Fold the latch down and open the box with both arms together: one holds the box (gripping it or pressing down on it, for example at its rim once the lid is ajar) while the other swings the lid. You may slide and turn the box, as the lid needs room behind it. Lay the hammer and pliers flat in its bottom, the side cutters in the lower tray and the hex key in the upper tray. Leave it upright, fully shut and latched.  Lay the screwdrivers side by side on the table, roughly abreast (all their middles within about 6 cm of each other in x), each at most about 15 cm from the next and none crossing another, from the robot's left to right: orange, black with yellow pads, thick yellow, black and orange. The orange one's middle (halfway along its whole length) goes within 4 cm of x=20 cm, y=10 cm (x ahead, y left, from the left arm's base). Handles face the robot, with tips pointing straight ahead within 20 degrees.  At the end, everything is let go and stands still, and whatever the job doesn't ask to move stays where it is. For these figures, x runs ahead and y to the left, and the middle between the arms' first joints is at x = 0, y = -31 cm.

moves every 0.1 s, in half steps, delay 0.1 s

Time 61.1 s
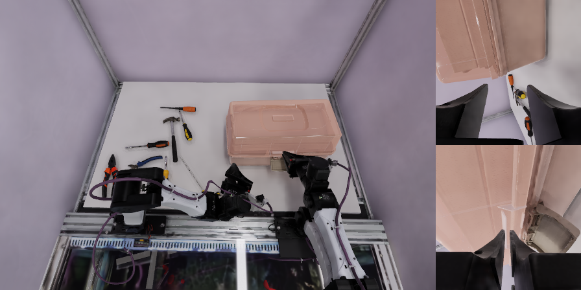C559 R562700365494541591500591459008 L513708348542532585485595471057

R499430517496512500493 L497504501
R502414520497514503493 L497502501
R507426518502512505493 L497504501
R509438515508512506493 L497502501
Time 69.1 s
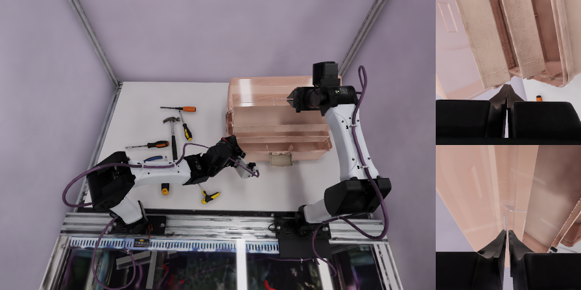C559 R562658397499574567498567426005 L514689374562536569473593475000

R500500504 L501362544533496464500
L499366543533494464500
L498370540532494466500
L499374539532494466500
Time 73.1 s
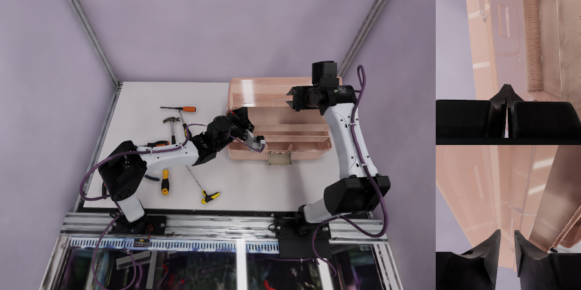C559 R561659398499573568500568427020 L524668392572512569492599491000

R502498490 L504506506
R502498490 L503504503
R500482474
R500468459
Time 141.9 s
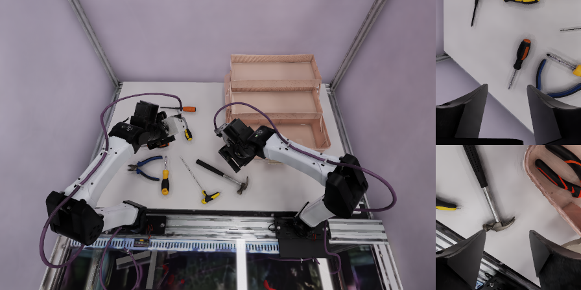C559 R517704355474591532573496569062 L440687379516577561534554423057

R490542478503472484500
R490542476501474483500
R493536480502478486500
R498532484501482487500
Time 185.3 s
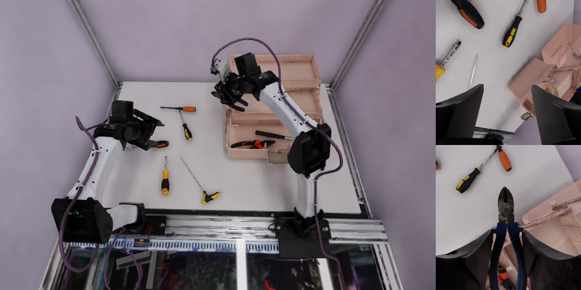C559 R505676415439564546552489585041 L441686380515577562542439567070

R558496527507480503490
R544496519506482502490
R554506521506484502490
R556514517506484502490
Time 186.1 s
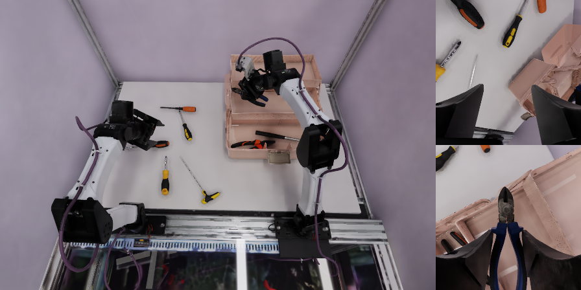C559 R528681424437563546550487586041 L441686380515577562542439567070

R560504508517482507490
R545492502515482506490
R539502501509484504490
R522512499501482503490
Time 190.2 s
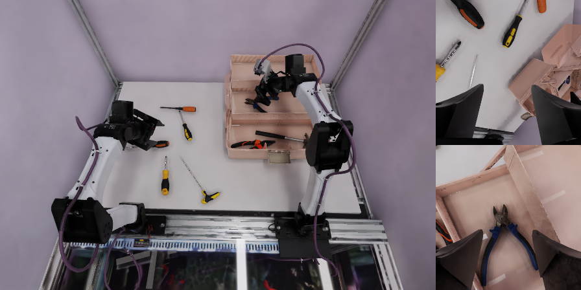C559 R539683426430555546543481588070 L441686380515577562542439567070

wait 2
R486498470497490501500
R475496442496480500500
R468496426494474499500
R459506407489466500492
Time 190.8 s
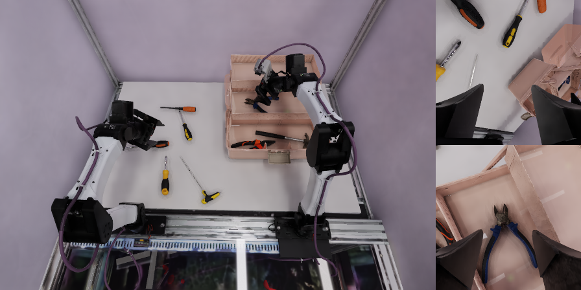C559 R539681424430555545542480589070 L441686380515577562542439567070

R449520396487460501492
R442534386483456499494
R453538402483462499500
R454536402484462502500
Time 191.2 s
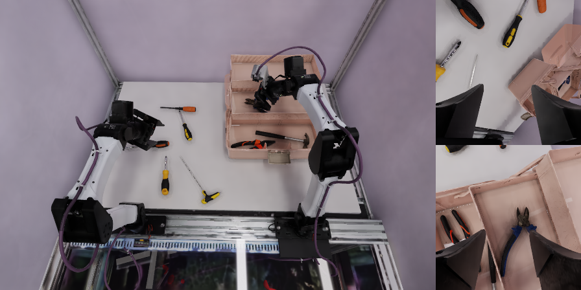C559 R535679413426557535529481594062 L441686380515577562542439567070

R456536399484462502500
R452542388482460501500
R456536403484464502500
R454538402485464505500
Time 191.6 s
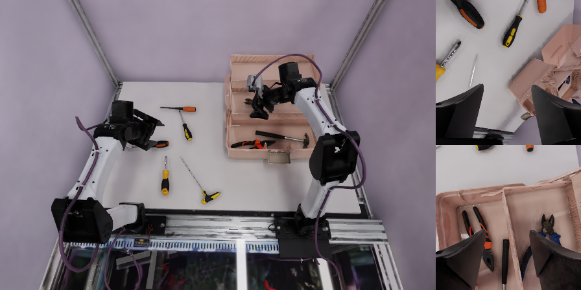C559 R530682402423559522516484597062 L441686380515577562542439567070

R457542401485464505500
R455550390482462506500
R458540404484466506500
R460540405484466506500
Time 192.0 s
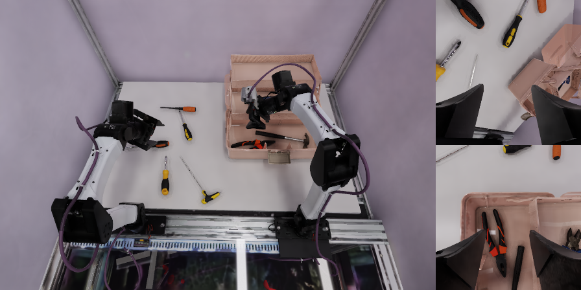C559 R525685391421560510503487599062 L441686380515577562542439567070

R461542403484466506500
R457550392482464506500
R462544406482468506500
R462544406484468506500
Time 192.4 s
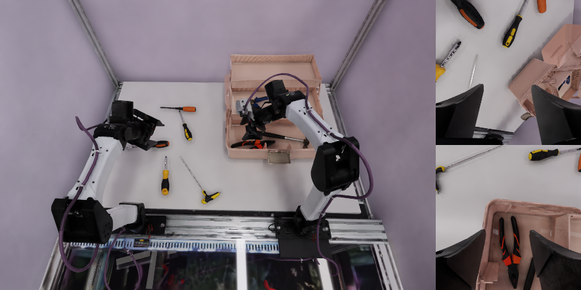C559 R519690379420560496488491599062 L441686380515577562542439567070

R464544406483468508500
R462552395482466507500
R465542409483470508500
R466546412483472508500
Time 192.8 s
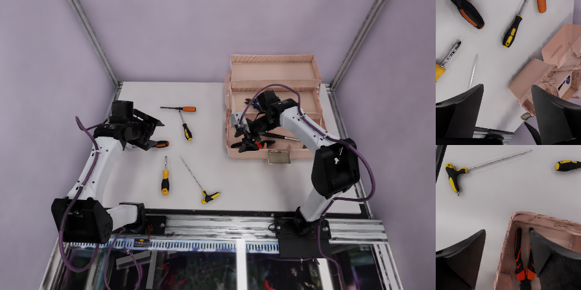C559 R516695370421560486478494597062 L441686380515577562542439567070

R467548414485472509500
R464556405485470509500
R467546419487474510500
R468548421487474510500
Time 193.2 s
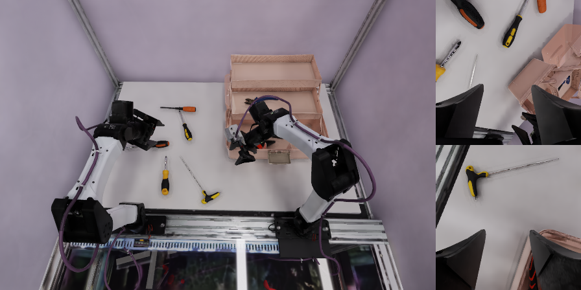C559 R512702359423559474467498594062 L441686380515577562542439567070

R469548424486476512500
R469552419486474512500
R471552420485476509500
R479534443488482508500
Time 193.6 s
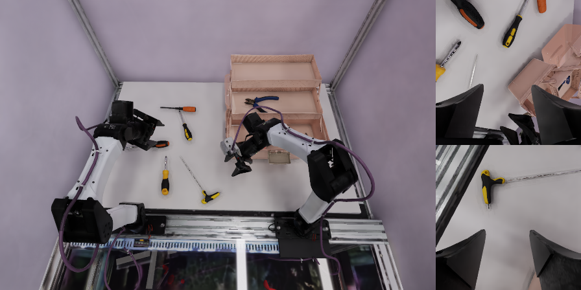C559 R507709350426557465457500590062 L441686380515577562542439567070

R482532451488486508500
R485532453486486507500
R488536447482486506500
R490534448481486503500
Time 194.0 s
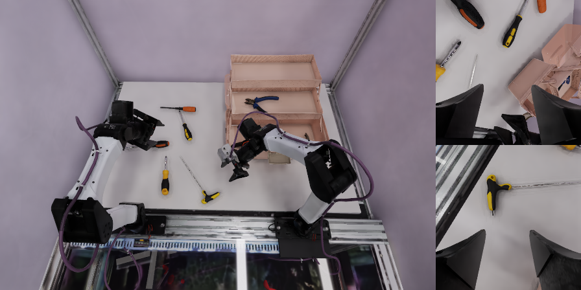C559 R505711346426556462453498588062 L441686380515577562542439567070

R491534450481488503500
R494536454481490503500
R496540453480490500500
R496538453480490500500
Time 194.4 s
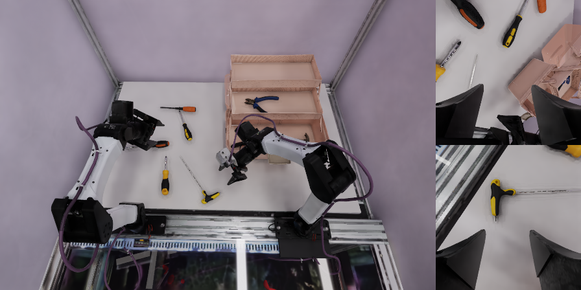C559 R504712344426555460450496587062 L441686380515577562542439567070

R495536455480490500500
R499534456478490500500
R502532460479492498500
R505528463479494498500
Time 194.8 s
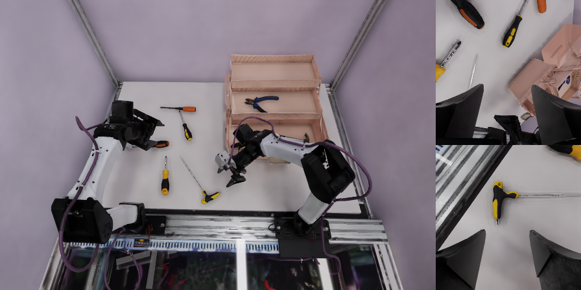C559 R502714343427554459449496586062 L441686380515577562542439567070

R504526465479494498500
R504526465479494498500
R504526465479494498500
R505524467481494498500
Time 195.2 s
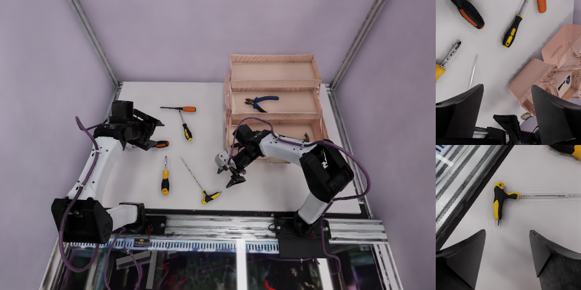C559 R502714342427553457448498585062 L441686380515577562542439567070

R506514476487496499500
R503502488494498499500
R500498496
hold
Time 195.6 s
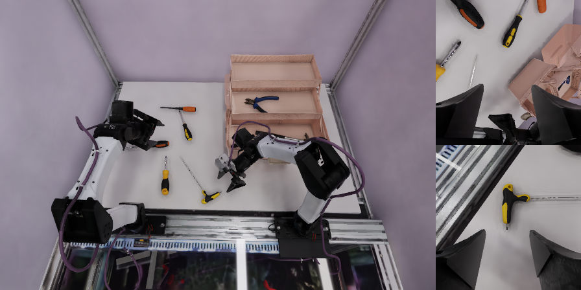C559 R503717339428551452447504584062 L441686380515577562542439567070

hold
hold
hold
hold
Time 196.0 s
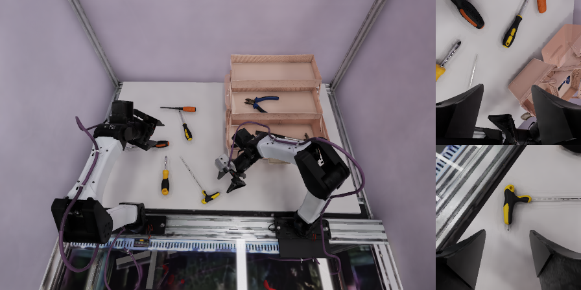C559 R503717338428551452446504584062 L441686380515577562542439567070

R483516493502498501494
R467532481502498501495
R454550474502496501495
R449558476
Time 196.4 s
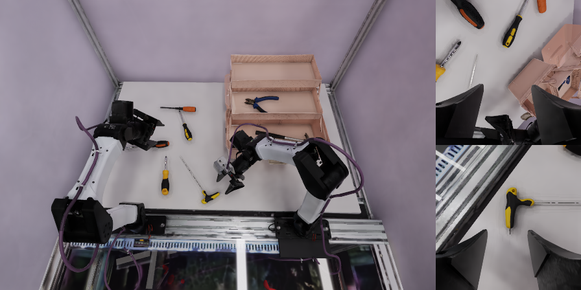C559 R501719335430550450444504583057 L441686380515577562542439567070

R458554495
R467548510504506502500
R477544518506508501500
R483544519506508501500
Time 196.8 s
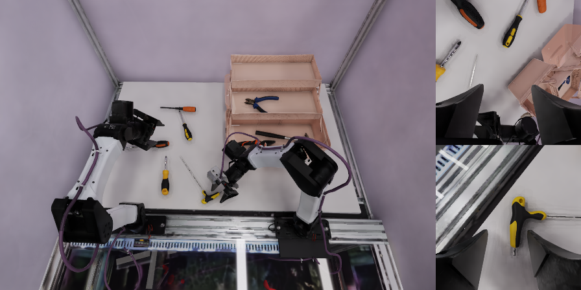C559 R495728331431549447442506581056 L441686380515577562542439567070

R490534513506506501500
R492522514507506499500
R493510517507506499500
R494506515505506498500
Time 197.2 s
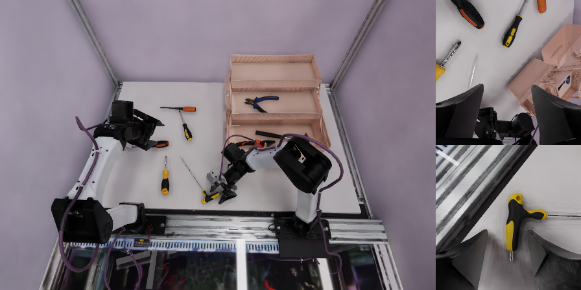C559 R495731331431549447442505581056 L441686380515577562542439567070

R496508514505506498500
R497508512503506497500
R498508510503506497460
R499506506502504496460
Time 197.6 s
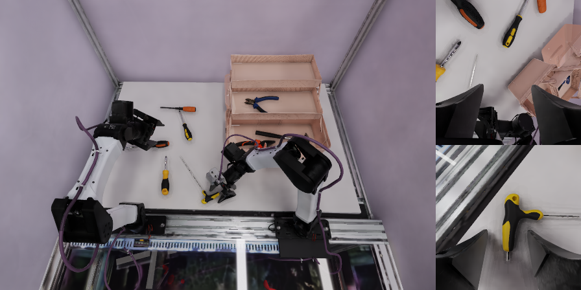C559 R494731332430549449443504582051 L441686380515577562542439567070

R500506504502502496460
R501504503501500498480
R501504503501500498481
R501504503501500498481
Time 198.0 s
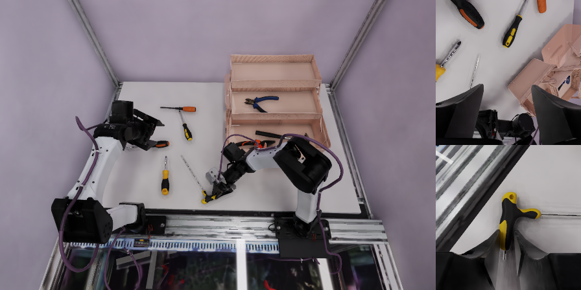C559 R494731333429550450444504583020 L441686380515577562542439567070

hold
R503482503
R505462504
R511438509
R515416515
R522404520504498506490
R526400526505498509490
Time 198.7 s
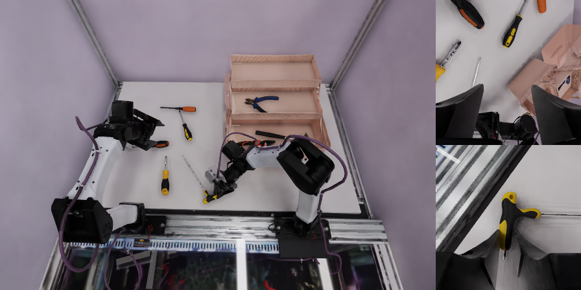C559 R496728333432553449445508583020 L441686380515577562542439567070

R523424518503498508490
R515446506501496507490
R506460496501496509490
R502464496502496510490
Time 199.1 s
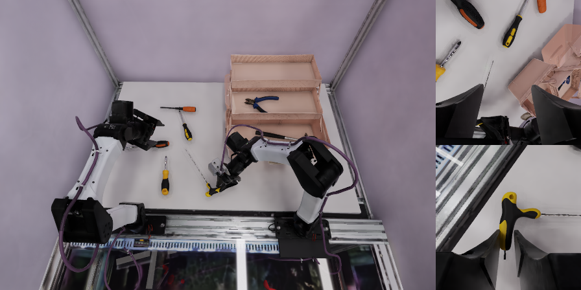C559 R499721336431553451445507583020 L441686380515577562542439567070

R495462502503496512490
R495462502503496512490
R494464504503498512490
R492470503502498512490
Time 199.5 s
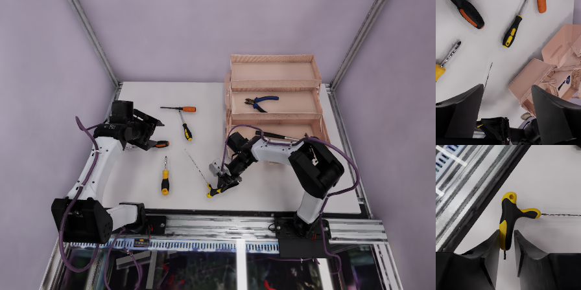C559 R499720336432554450444506583020 L441686380515577562542439567070

R493482501499500508490
R494492498
R497498497
hold
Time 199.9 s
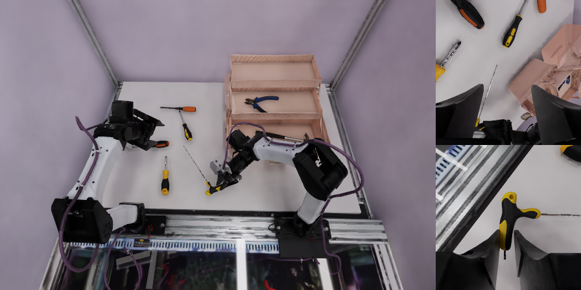C559 R499716336430551450444503583020 L441686380515577562542439567070

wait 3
R500504500
R503504499
R503504499
R503504499
R503504499
R514472513501510492490
R529442530503520488490
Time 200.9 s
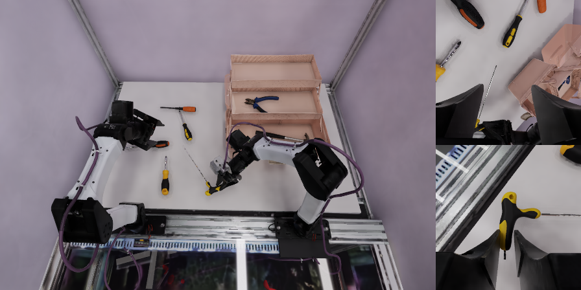C559 R499716336430551450444504583020 L441686380515577562542439567070

R543402547508532482490
R552376561512540477490
R560372563511544470490
R568384559506548466490
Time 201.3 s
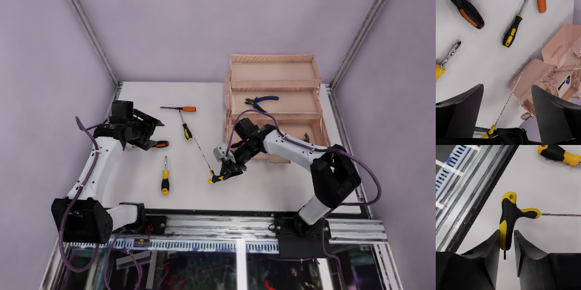C559 R503697344424555465458501591020 L441686380515577562542439567070

R575402560501552461490
R576414561499554461490
R573422564500556463490
R571428569501556466490
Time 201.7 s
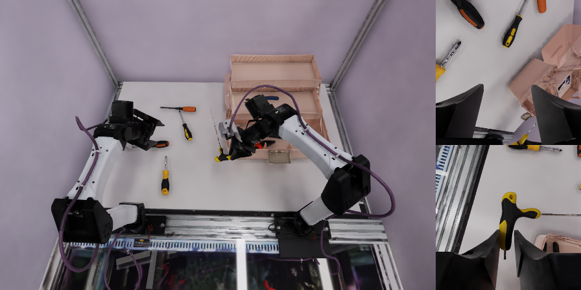C559 R510681353424563482479502598020 L441686380515577562542439567070

R567442572502558470490
R564452579501560472490
R559468586500560474490
R554474592499562476490
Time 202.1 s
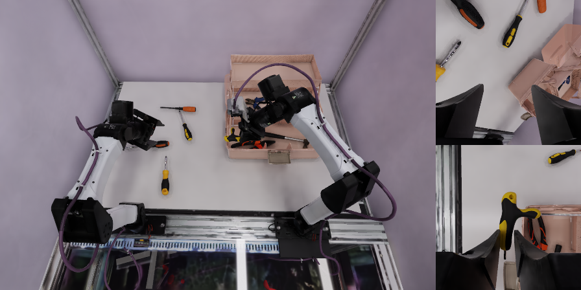C559 R518667363428569503505501600020 L441686380515577562542439567070

R551476595502562479490
R550474597505562483490
R540486574504548486490
R540486575505548487490
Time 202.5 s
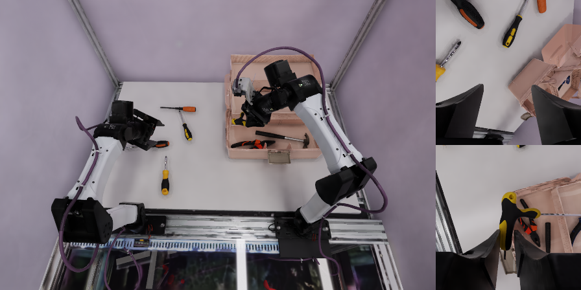C559 R523662374435573521530500595020 L441686380515577562542439567070

R539486582507552490490
R540478600510558491490
R545476610514562493490
R544478616517564496490
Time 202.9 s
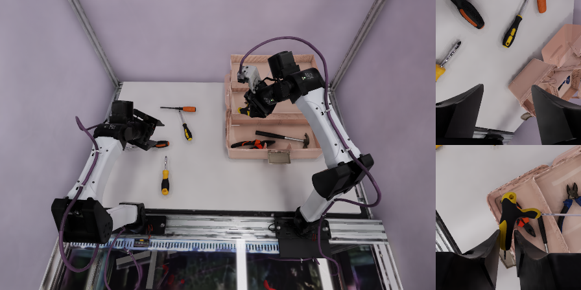C559 R527659382442574534550499587020 L441686380515577562542439567070

R541480619519566497490
R539484623522566500490
R537484629523566503490
R537490633524566504490
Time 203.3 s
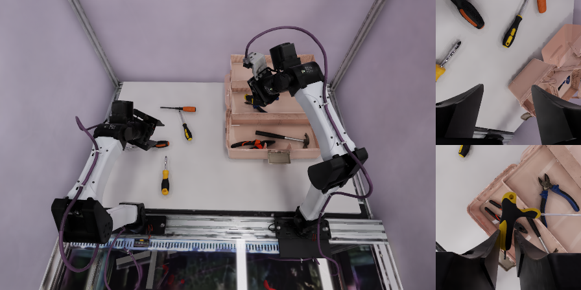C559 R531658394453574549571498571020 L441686380515577562542439567070

R537492637528568505490
R535496639529566508490
R533500638531566509490
R527496611527552507490
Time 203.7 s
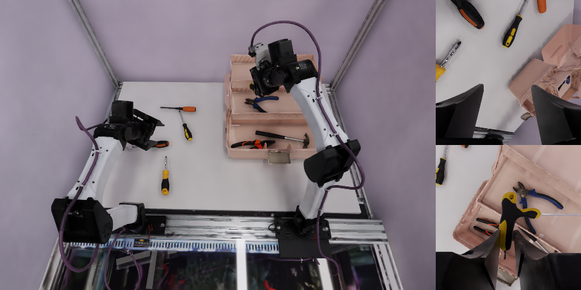C559 R534660408465570563587498550020 L441686380515577562542439567070

R527504609527552507490
R527508609527554507490
R528508599524548504490
R529520606522550505490
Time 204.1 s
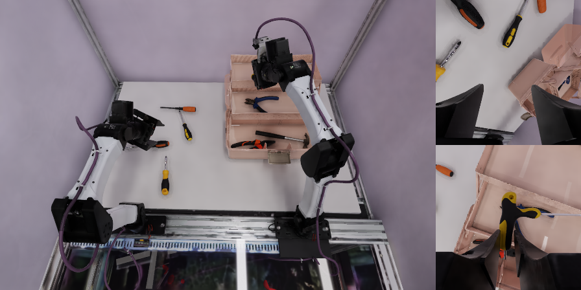C559 R535661420475563573595500532020 L441686380515577562542439567070

R532526609522550505490
R531514602524548504490
R529510606526544505490
R528502608529538504490
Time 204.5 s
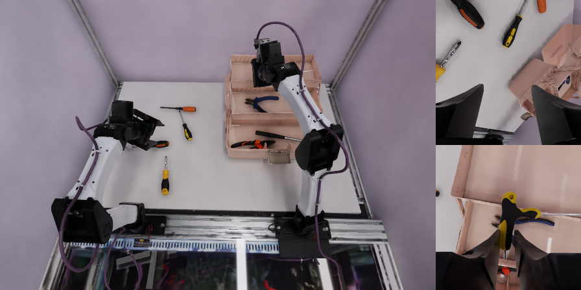C559 R536670430486563577599502516020 L441686380515577562542439567070

R526498609529534504490
R526512609526528500490
R525522606522524499490
R522526592519518497490
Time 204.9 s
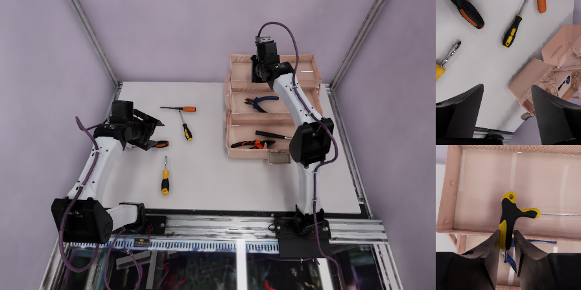C559 R537675442492558581600504507020 L441686380515577562542439567070

R521538583515516495490
R521542574513514495490
R520542565511514494490
R517530562513512495490
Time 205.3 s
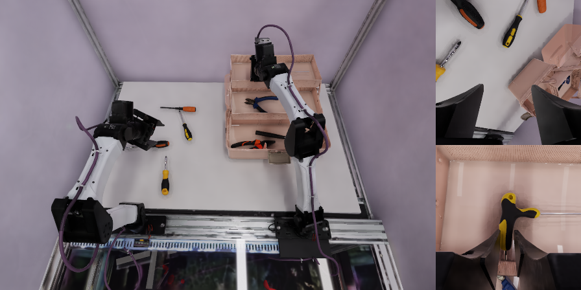C559 R538683453494556583600505504019 L441686380515577562542439567070

R515518541511510494490
R515512530509510493490
R516510524508510492490
R517508522508510492490
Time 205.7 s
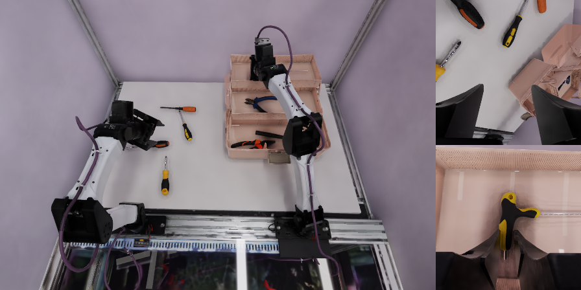C559 R538684455494555583600506504019 L441686380515577562542439567070

R517510522508510492519
R517510522508510492519
R516508520508510492518
R513502514505508493500
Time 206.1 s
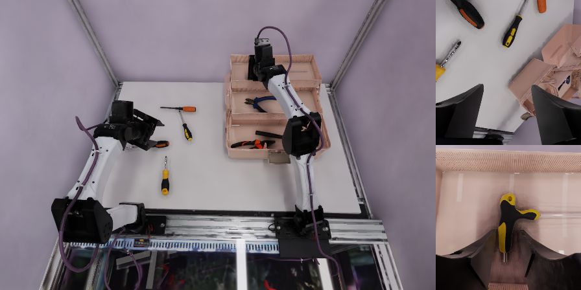C559 R538685457495554584600505502036 L441686380515577562542439567070

R511500505502506494500
R506500501
hold
R501478483
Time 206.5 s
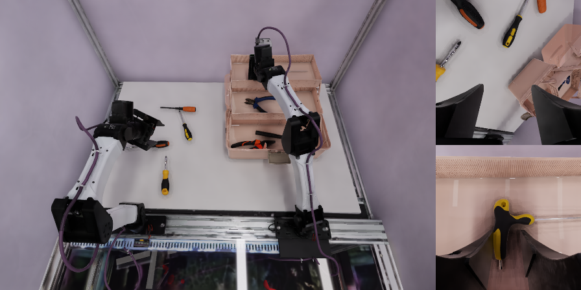C559 R539686458499552586600503499037 L441686380515577562542439567070

R498456469
R499428435498498499512
R500400402498498499512
R502380382500498500518
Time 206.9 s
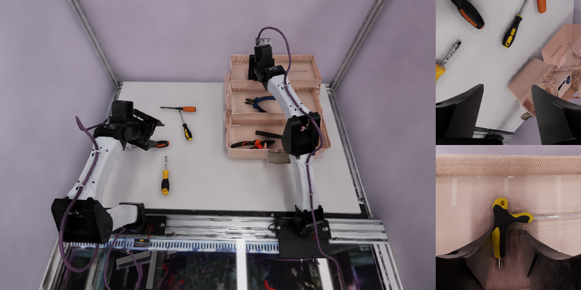C559 R541684455501554584600502498048 L441686380515577562542439567070

R495390404504498502510
R487400412506498502507
R488444441
R494482454493498501500
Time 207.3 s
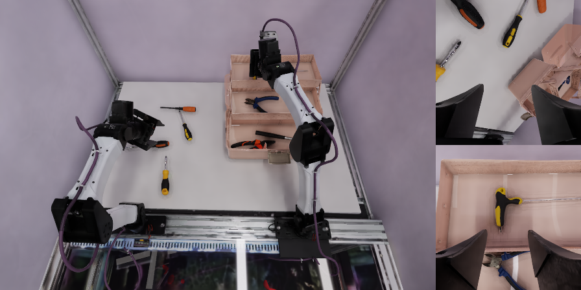C559 R541669445501550587600501498058 L441686380515577562542439567070

R494490467495498502500
R495486472
R495482476
R495480476
